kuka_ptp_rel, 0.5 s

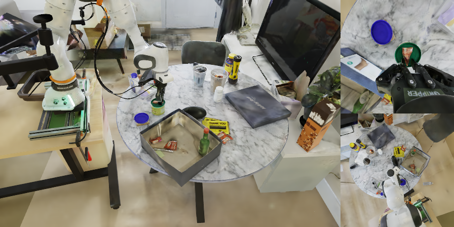R joints -2 25 -8 -134 -1 161 18, 488 -106 83, -4 -7 -100, 45 89 -8, 28. Camera 307 -1080 907, 17 71 -68, 97 -24 -1

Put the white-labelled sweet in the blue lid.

PTP_REL {A1 -2.65, A2 -6.34, A3 -1.92, A4 -0.34, A5 0.88, A6 -5.86, A7 -4.95}
GRIP(31.1)
